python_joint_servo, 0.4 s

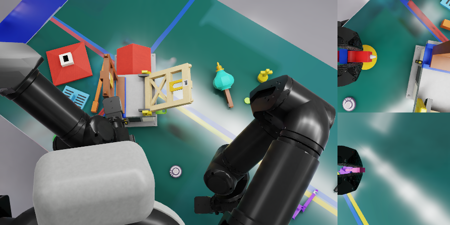R joints 75 -154 -14 -141 -106 53 -50, 109 -395 51, 0 -51 -86, 100 6 -3, 9. L joints 66 170 46 -136 -156 -36 36, 237 30 90, 1 1 -100, 27 -96 -1, 22. Camera 78 -111 1114, 29 2 -96, 6 -100 0
right.servo_j([1.314, -2.682, -0.252, -2.454, -1.847, 0.929, -0.872])
right.gripper.move(0.009)
left.servo_j([1.144, 2.963, 0.808, -2.370, -2.726, -0.628, 0.632])
left.gripper.move(0.022)

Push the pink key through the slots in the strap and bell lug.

right.servo_j([1.051, -2.606, -0.263, -2.657, -1.931, 1.023, -0.852])
right.gripper.move(0.000)
left.gripper.move(0.000)
